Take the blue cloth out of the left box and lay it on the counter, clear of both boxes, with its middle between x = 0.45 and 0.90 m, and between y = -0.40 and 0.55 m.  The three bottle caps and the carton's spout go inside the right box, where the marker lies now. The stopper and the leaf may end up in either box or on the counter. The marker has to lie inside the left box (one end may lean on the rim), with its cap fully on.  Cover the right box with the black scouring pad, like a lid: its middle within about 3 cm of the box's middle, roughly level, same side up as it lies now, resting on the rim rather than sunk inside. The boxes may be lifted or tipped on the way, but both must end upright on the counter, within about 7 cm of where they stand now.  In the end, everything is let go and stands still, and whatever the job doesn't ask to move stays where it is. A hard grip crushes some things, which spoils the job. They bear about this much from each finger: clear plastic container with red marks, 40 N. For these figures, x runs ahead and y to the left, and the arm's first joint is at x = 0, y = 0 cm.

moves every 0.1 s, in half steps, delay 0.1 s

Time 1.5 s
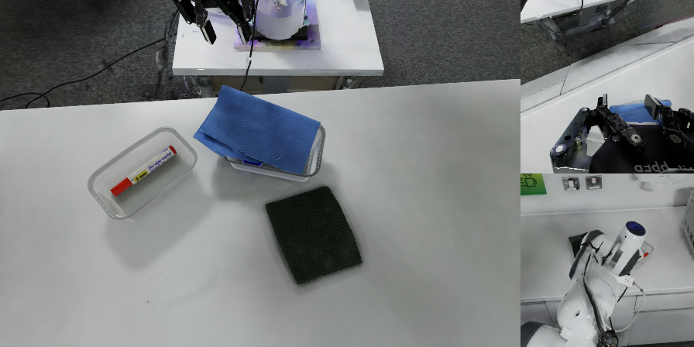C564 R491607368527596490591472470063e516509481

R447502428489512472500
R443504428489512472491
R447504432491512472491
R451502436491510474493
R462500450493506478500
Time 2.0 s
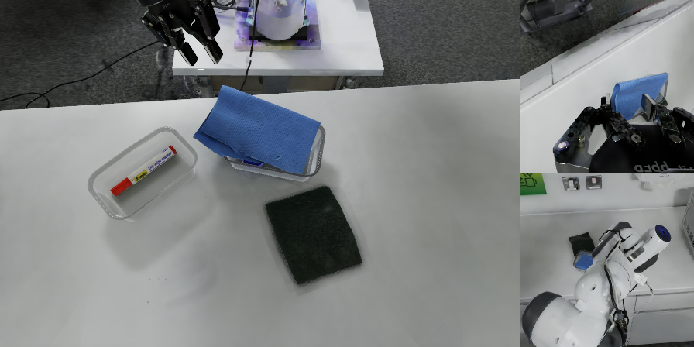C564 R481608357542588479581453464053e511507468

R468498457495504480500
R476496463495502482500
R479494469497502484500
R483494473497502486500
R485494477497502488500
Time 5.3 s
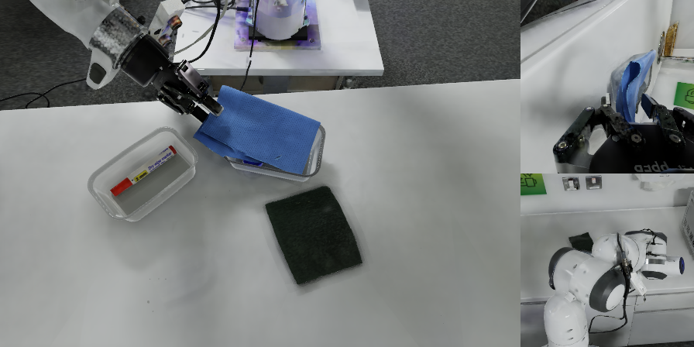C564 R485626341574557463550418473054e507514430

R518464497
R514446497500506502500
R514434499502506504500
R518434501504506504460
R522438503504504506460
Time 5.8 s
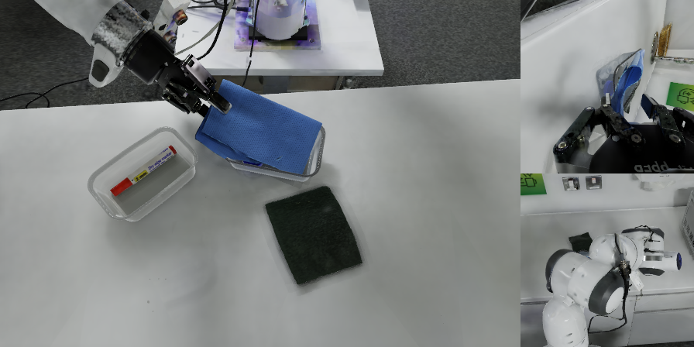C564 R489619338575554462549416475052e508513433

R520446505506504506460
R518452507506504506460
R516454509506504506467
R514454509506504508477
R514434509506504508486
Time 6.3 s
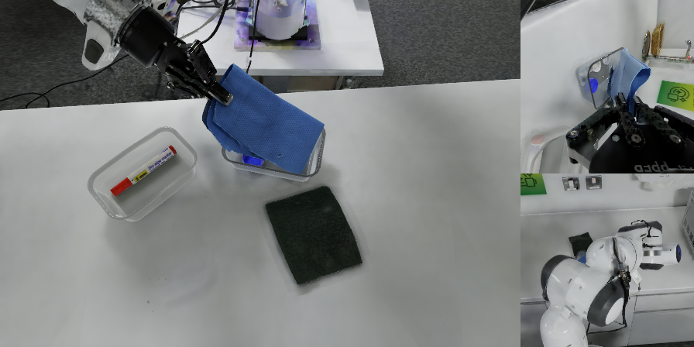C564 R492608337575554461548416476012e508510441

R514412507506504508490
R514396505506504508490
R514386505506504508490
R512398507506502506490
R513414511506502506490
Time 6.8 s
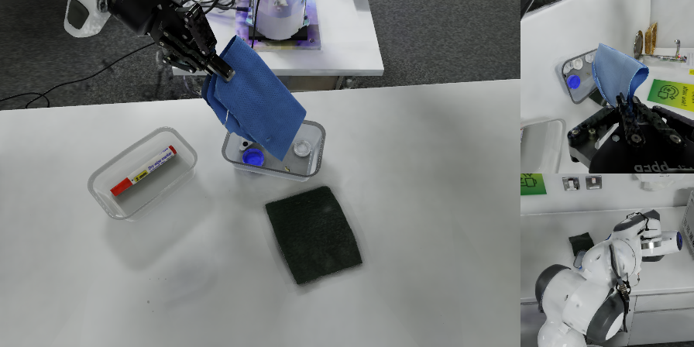C564 R494591335574555461549416475009e509508450

R511448514506502504490
R509476516506502504490
R507496516508500504490
R505504516508500504490
R505506516508500504490
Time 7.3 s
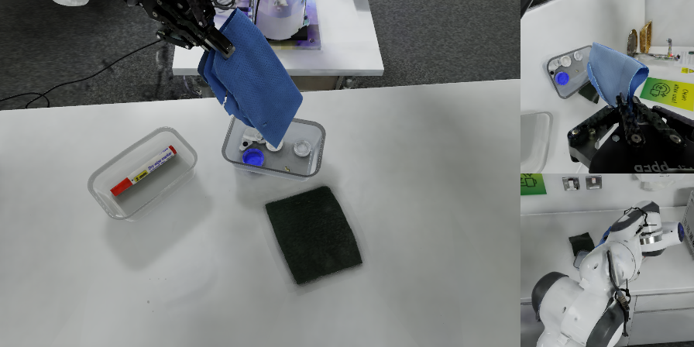C564 R494582335574555460549416475009e510507456

R505506516508500504490
R505502514506500504490
R504500510
R500498508
R498498504
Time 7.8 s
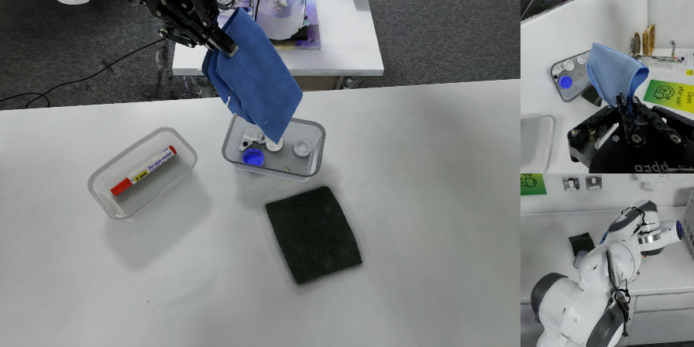C564 R495583336573557463550418473009e510507456

R498502504
R498504500
R500504498
R500504496
R498502496
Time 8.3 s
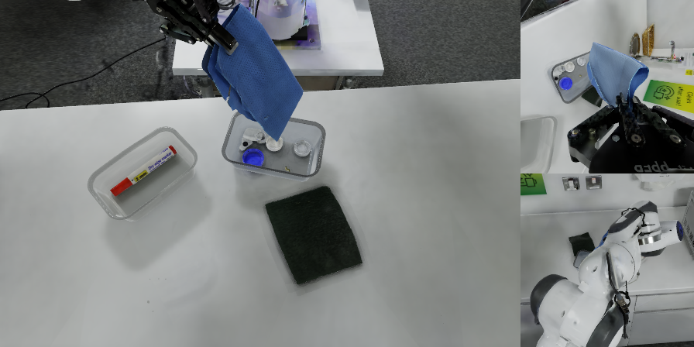C564 R495583337573557462550418472009e510507458

R498502496
R498500496
hold
hold
hold
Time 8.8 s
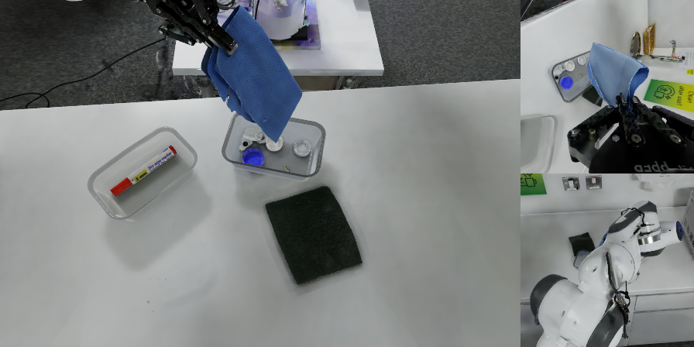C564 R495583337572557462550418472009e510507458

hold
R530500499498496498490
R560500497498494498490
R558498497498494498490
R574496497498494496490
R582494498498494496490
R594492498498492494490
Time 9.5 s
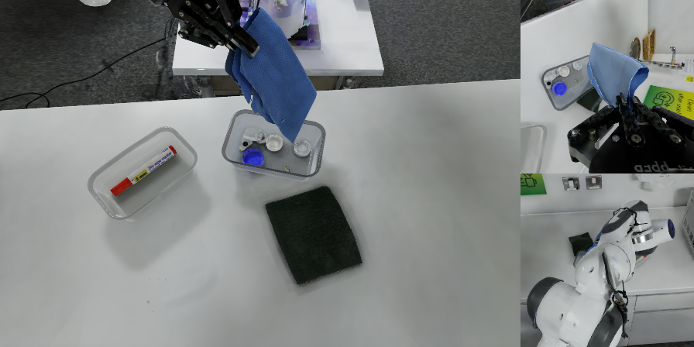C564 R504583337574558465552419475009e511507459

R576492497500496494490
R578492497500496492490
R582492496500496492490
R592494496500494492490
R574494495500496492490
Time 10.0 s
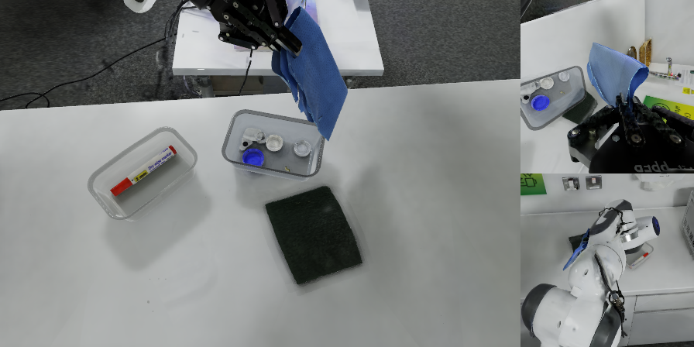C564 R518583337576557470553418479009e512507462

R578494495500496492490
R582496494500496492490
R592496496500496492490
R574496497500498494490
R578496497500496494490
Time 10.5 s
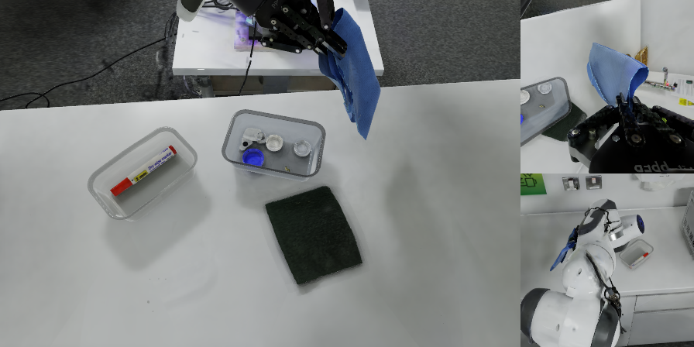C564 R533584336579556474553417482009e513507462

R580496496500496492490
R592498496500496492490
R574500495502498492490
R576502497502498494490
R580502494502498492490
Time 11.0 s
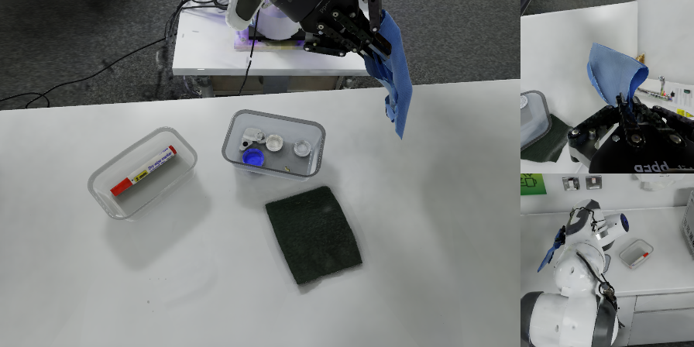C564 R548585336580555477553417485009e515507462

R592502494502496492490
R574502495502498494490
R576506493502496494490
R580508490502496494490
R592510488502496492490
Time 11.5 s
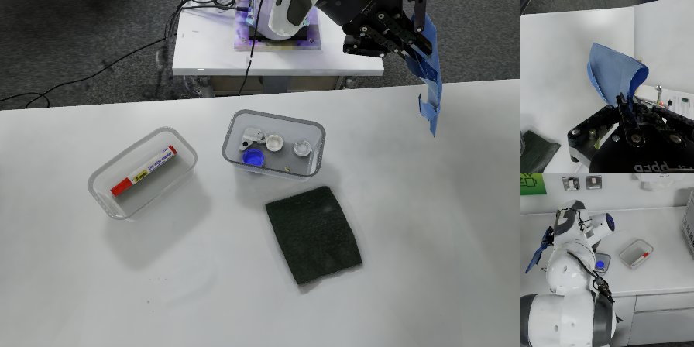C564 R562585337582554480553416488009e516507462

R573512487502496494490
R577514487502496494490
R579514484502496494490
R591512482502494494490
R575510481502494494490
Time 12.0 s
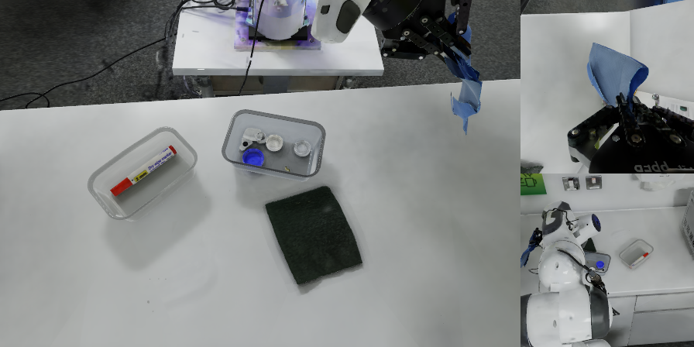C564 R576586338583553483552415489009e518507459

R579510477500494494490
R583510474500494494490
R595510474500494494490
R579510475500494494490
R573530475500494494490
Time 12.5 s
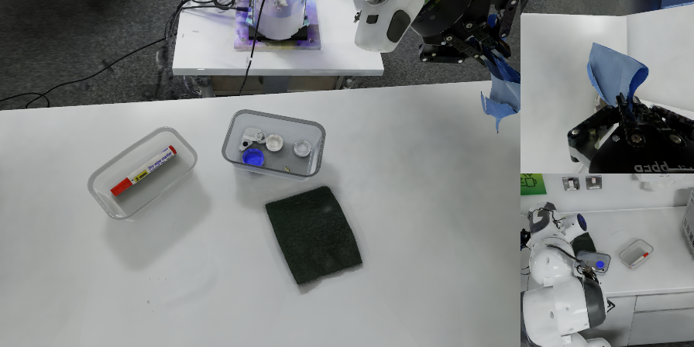C564 R590588338584552487552415492009e520507455

R569548475500492494490
R567560475500492494490
R539574474500494494490
R509584474
R483590475
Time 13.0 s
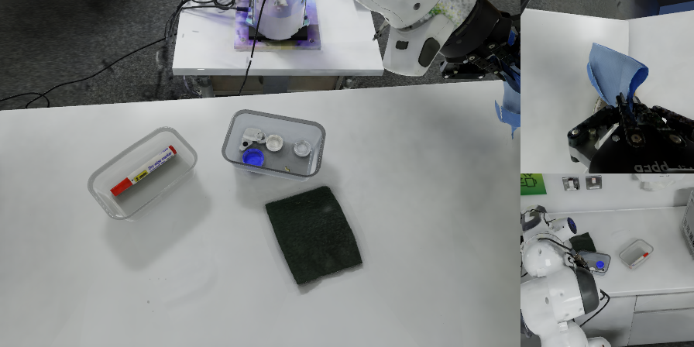C564 R600596338585552491551414494009e524508448

R481568475
R465564480
R455562486500502494490
R445568488500500494490
R460552492502500492490
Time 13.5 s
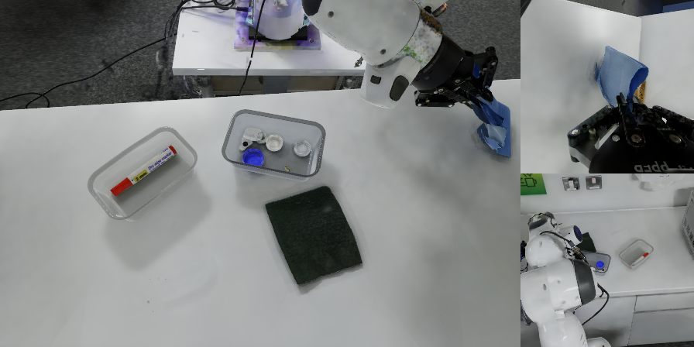C564 R594610336584553491553415494009e526510440

R456550494502500490490
R454546494502498490490
R452546494502498490490
R454542494502498490490
R470530495500498490490
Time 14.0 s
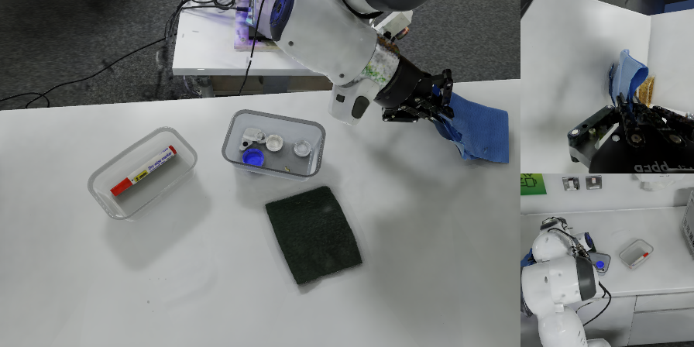C564 R584619336584553490553415494009e525511436

R476524495500498490490
R480520497500498492490
R482518497502498492490
R482516497502498492490
R484516497502498492490
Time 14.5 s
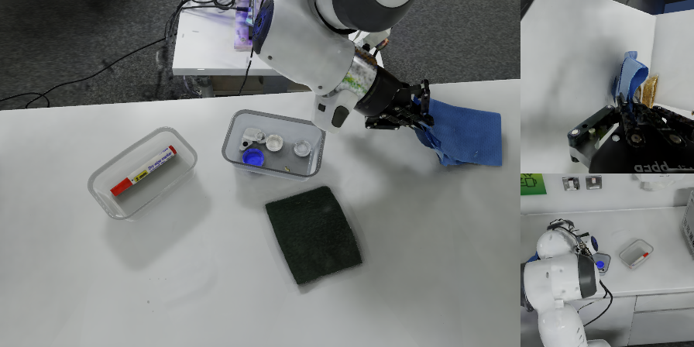C564 R579624336584553490553415494009e525512433

R484514497500498492490
R484514499500498492490
R484514499500498492490
R488512499502498492490
R494508498502496492490
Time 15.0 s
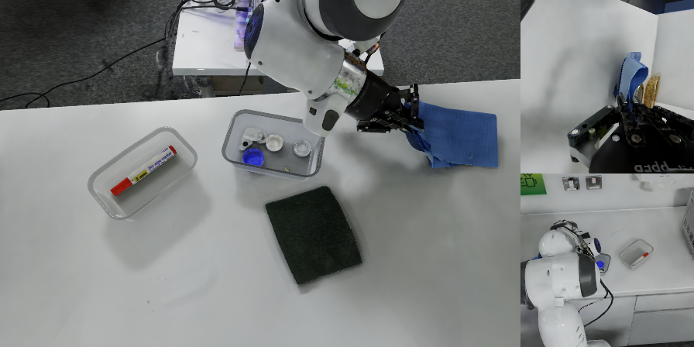C564 R576626336584553490553415494009e525513431

R498504498502496492490
R500502496500496492490
R500502496500496492490
R500502496500498492490
R498502494502498494490
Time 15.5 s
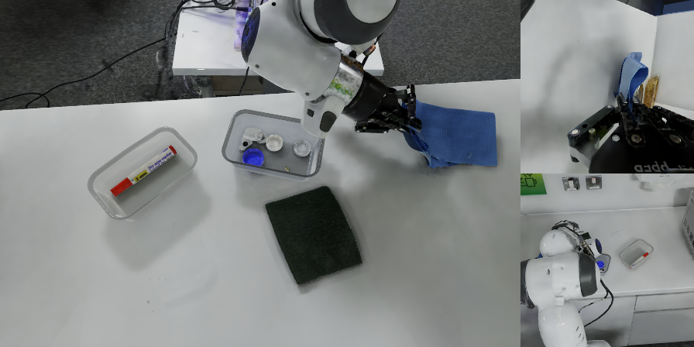C564 R575627336585552491552415494009e525513431

R500502490
R502500490
R504500492
R504498496
hold
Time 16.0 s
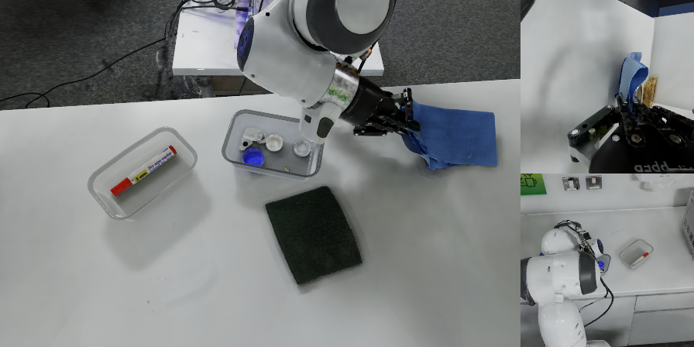C564 R575628335586550492550414494009e525514428

hold
hold
hold
R502498502500502500526
R502498504500500500526
R500500504500500500526
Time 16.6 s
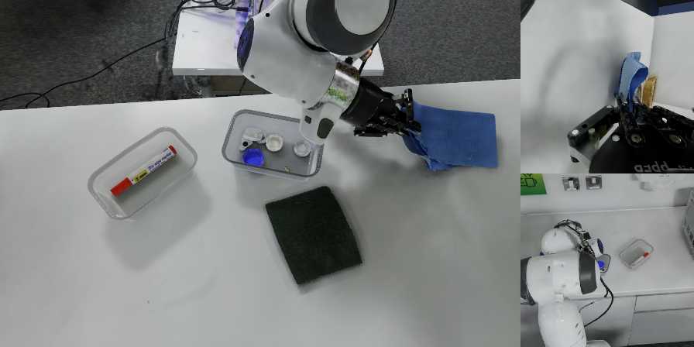C564 R575627335586550491549413494014e525514428

R500500504500500500517
R500500504500500500508
R500500504
R500500504
R500500504
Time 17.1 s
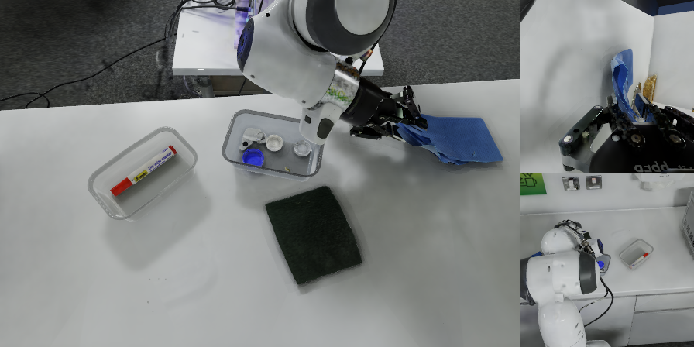C564 R575627335586550491549413494035e525514429

R500500504
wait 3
R474484503500502508500
R446470506503504516500
R442470507505506516500
R420444510509510528500
R409422514514512539500
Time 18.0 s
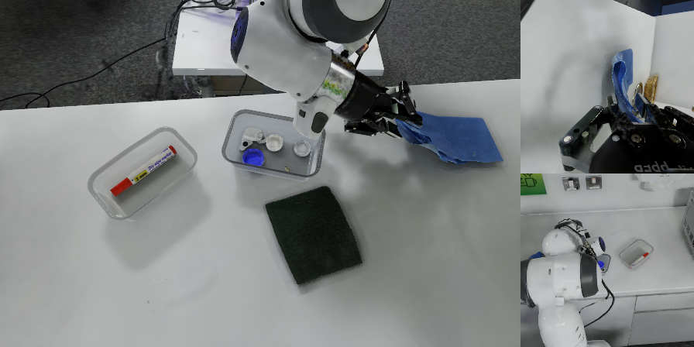C564 R571625335584553491552415493035e523512432

R392410511516516549500
R382400505516518553500
R382426497514518547500
R381454487512518542500
R383482477512516538500
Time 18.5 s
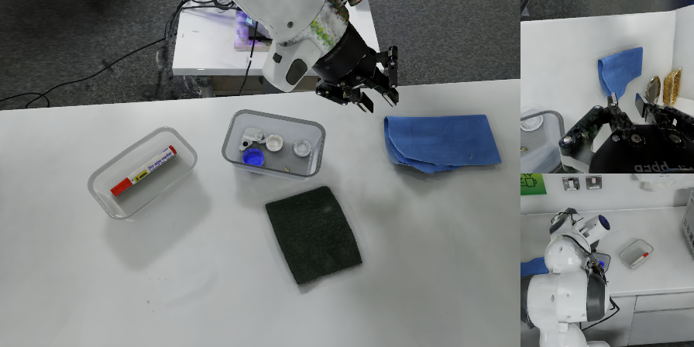C564 R553610337567573492572432482035e519508448

R411500476509512528500
R413508470509510528500
R409510468509510528500
R394510463511510532500
R412508464509510526500
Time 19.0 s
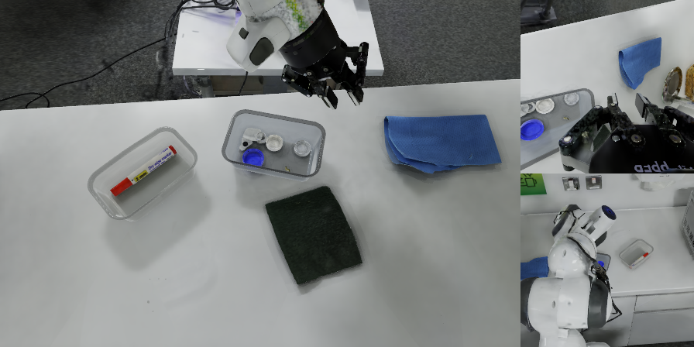C564 R538608336555583492580445475035e518507451

R408510462511510526500
R404510462511508528500
R392512461513508529500
R412508466511508524500
R410508466513508523500
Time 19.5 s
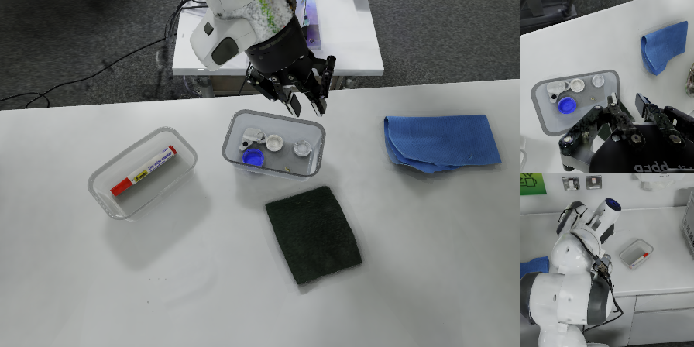C564 R523609331542590492585457469035e517508447

R405508468515508525500
R392508467515508529500
R411506470513508523500
R409506468513508525495
R403508468515508527495
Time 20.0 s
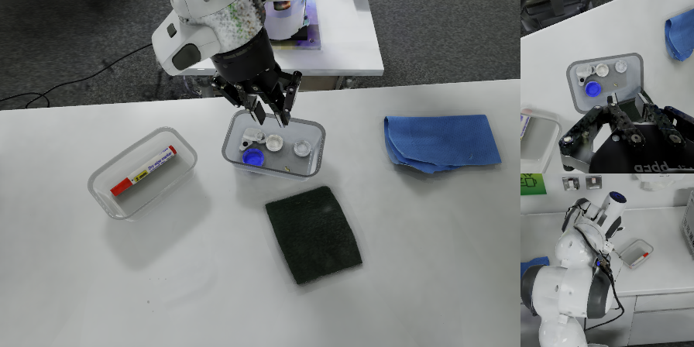C564 R509609328531595494588469464035e517509442

R390506467515510529500
R411506470513508523500
R407506470513508525500
R401506468515508527500
R390506467515510531500
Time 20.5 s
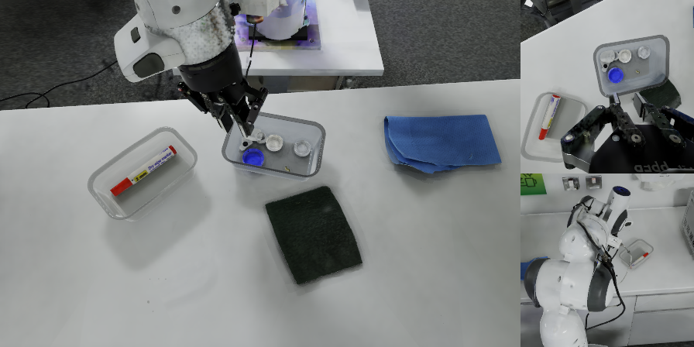C564 R494610325518598498590482460030e516511436

R409506470513508525500
R407506470513508525500
R401506468513510527500
R388504467515510531500
R409504472513508525500
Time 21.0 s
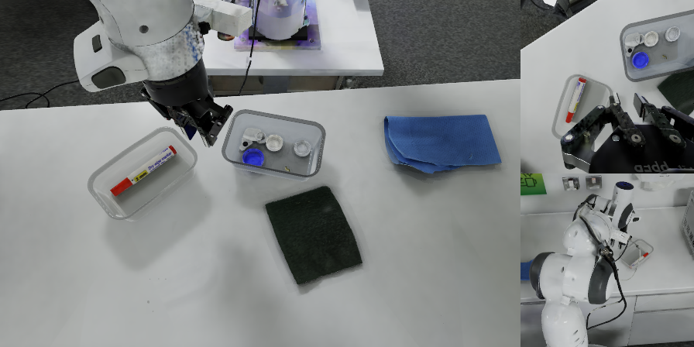C564 R480611321505600502589496455030e515513429

R407504470513508525500
R409504470513510527500
R407504470513510527500
R413504472513508525500
R429504475511506522500
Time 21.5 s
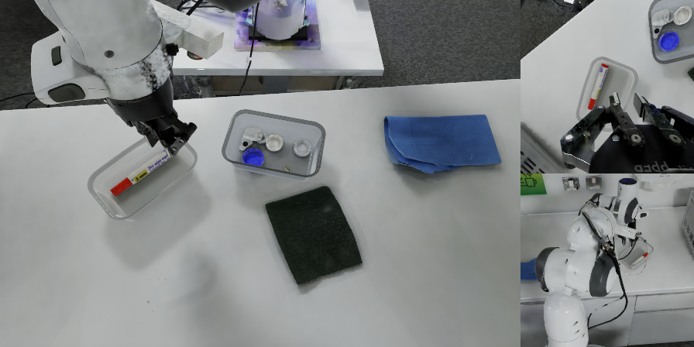C564 R466611318493600506587509452030e514517422

R437502479509506520500
R445500480509506518500
R449498484509506516500
R453498484509506516500
R455500486509504516500
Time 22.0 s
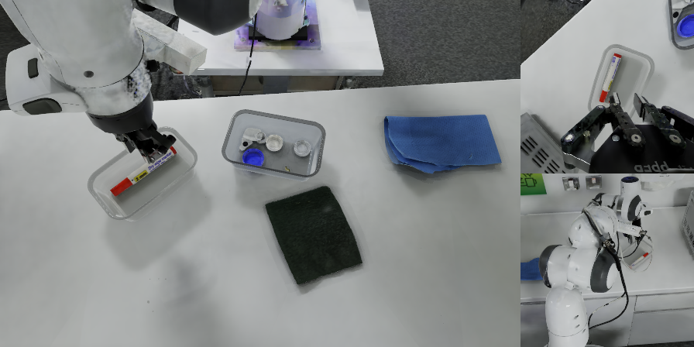C564 R459612316487599509585515450030e513520418

R457500486509504514500
R459500488507504514500
R461500488507504514500
R466500490507504512500
R471500489507504512500
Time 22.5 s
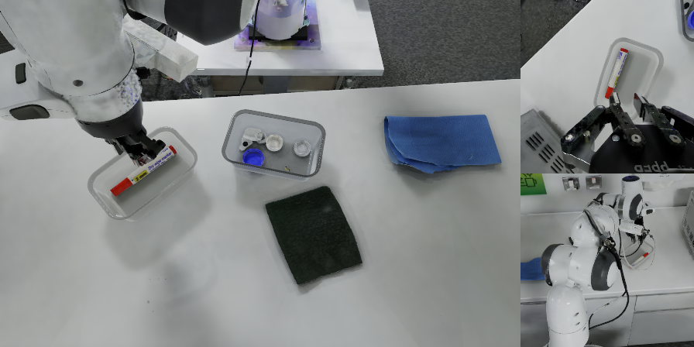C564 R455612315484598510584519450030e512521416

R476500491506504510500
R478500493506504510500
R478498493506502510500
R478498493506502510500
R482500493504502508500
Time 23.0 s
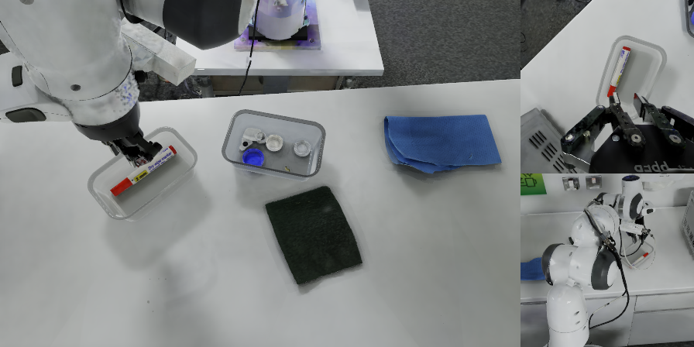C564 R454612315482598512584521450030e512522415

R488502493
R494502496
hold
hold
R502496502
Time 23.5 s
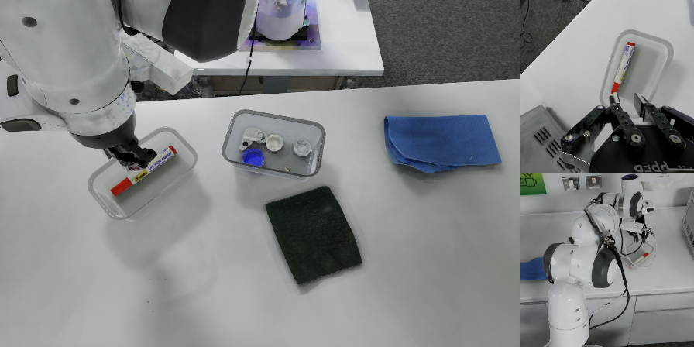C564 R451612313479597514583525449030e512524412

R502498504
R502498504
R504498504
R504498504
R504498504
R504498504
R504498504
R505520512502510502500
R505540522506520508500
R507564530511530512500
R507580532513536515500
R507588530513536515500
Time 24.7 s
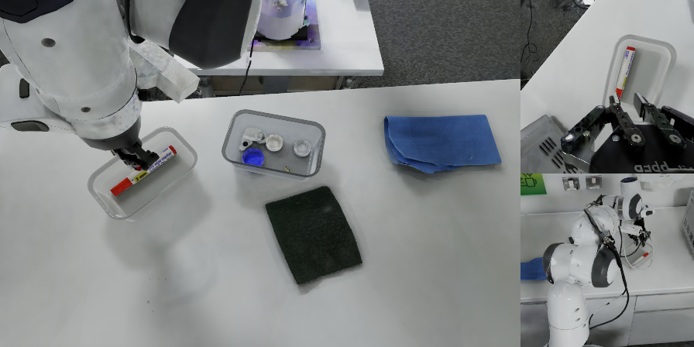C564 R452616317479596518576528442030e513524412

R501586524511534516500
R497564516509524512500
R492554508504514510500
R490546504502508506500
R490544500
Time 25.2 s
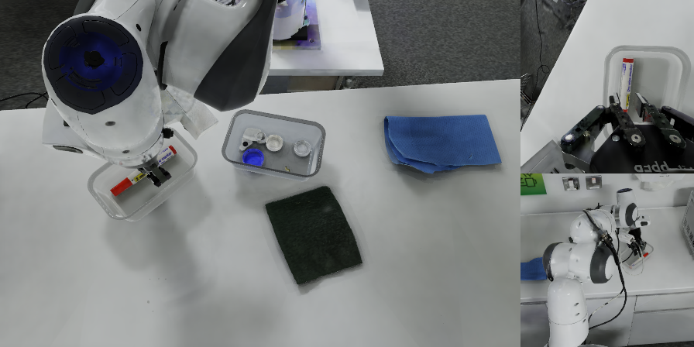C564 R453629321477593528564536432030e514528407

R492536496
R492536492
R493534488
R493530488496498504500
R497528484486498495500
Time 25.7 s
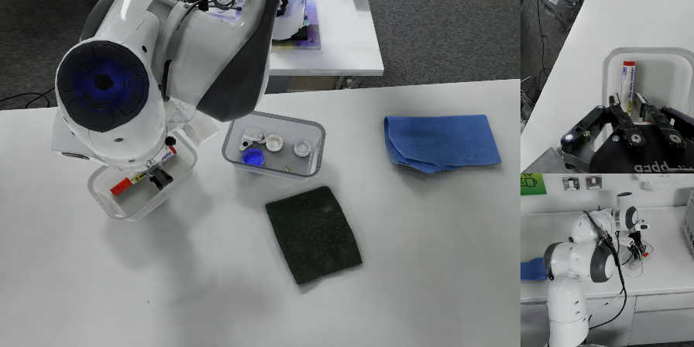C564 R453633323477592530562538432030e514529406

R501526480477498487500
R505524480473500481500
R509518486471500475500
R513512487471498475500
R517508487473498475500
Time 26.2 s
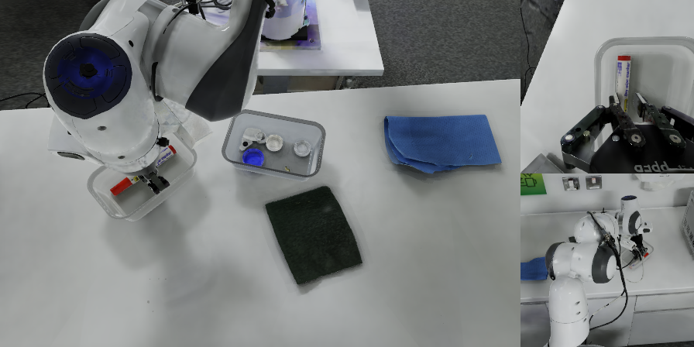C564 R452637321482596522564528428030e512529406

R518506491479498481500
R516506491483498487500
R514506491488496493469
R514506491490496494469
R512504491492498494472
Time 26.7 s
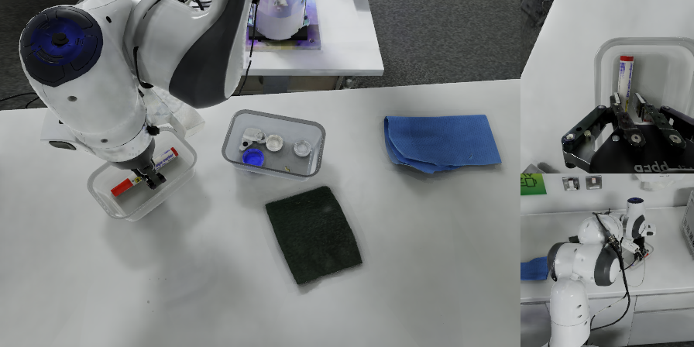C564 R453638320489598515565518427023e510526409

R510504494492498494481
R508504496494498496482
R504504498496498496482
R504504500498500498482
R502504500
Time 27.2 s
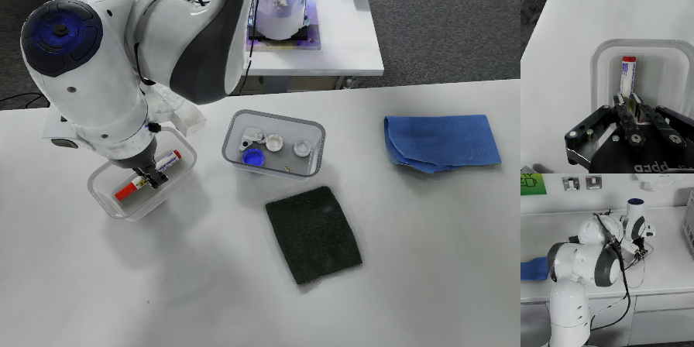C564 R454638319491599511567514427017e510526410

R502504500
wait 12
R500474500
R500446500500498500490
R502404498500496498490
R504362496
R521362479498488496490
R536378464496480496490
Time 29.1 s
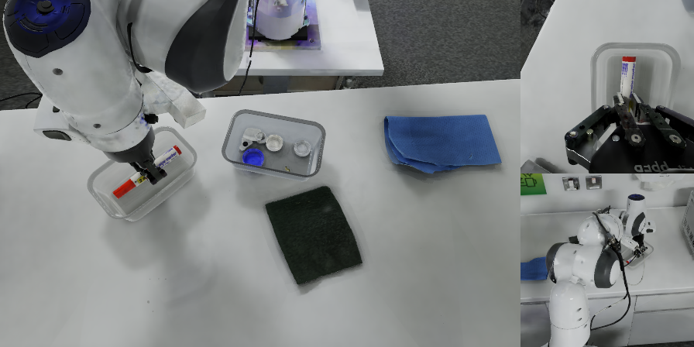C564 R455630318493599510567512427015e510524412

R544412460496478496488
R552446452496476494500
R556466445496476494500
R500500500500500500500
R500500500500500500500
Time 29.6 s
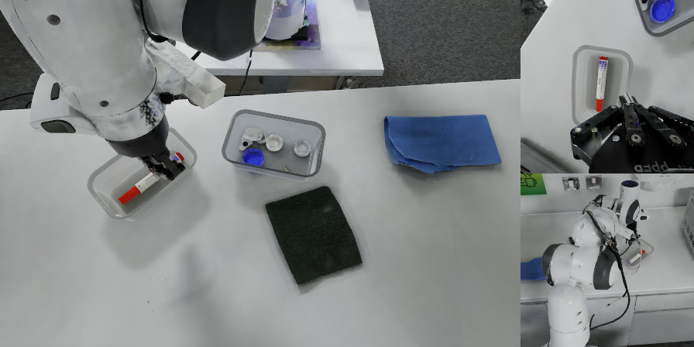C564 R466619310495600505576506435000e512522415

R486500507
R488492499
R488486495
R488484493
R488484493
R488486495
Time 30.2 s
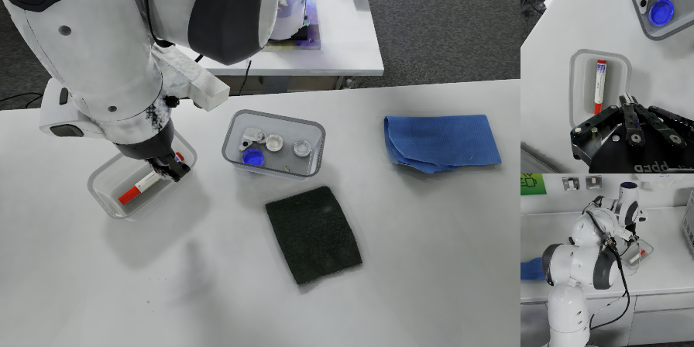C564 R467620311496600506575507435000e512522415

R492488496
R496494498
hold
hold
hold
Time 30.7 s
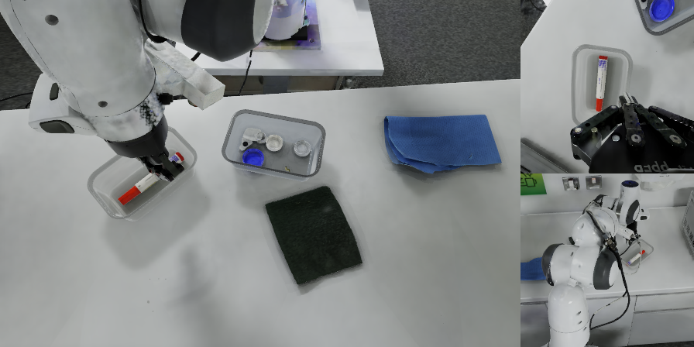C564 R465619310495600504575506434000e512522415

hold
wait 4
R485506517498504498530
R471512527498508496530
R463514534496510494527
R473512527496508494519
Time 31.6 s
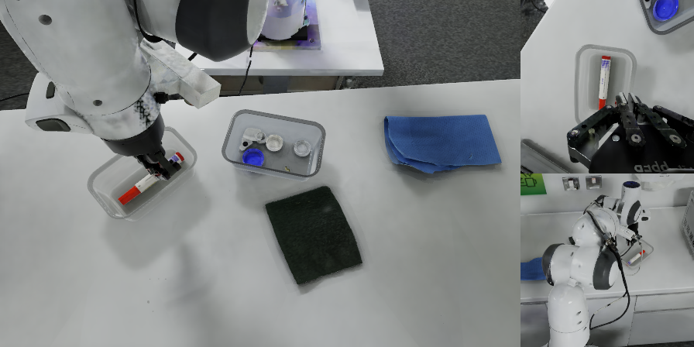C564 R463620312496600505574506433015e512522415

R479512523494508494510
R487510521494506494500
R489510519494506494500
R489510519494506494500
R489508517494506496500
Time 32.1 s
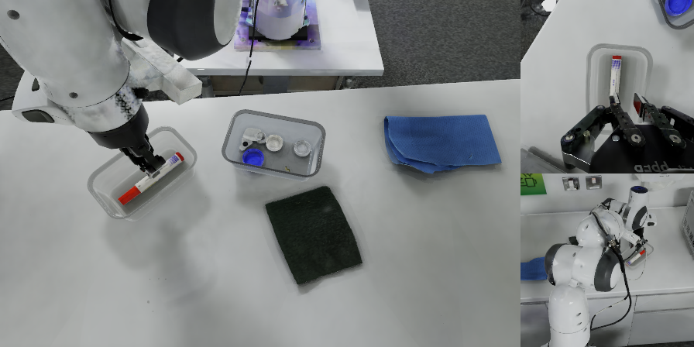C564 R458622315498600504571504430030e510521416

R489508517494504496500
R491508516494504496500
R493506514496504496500
R497504512496504496500
R500500508
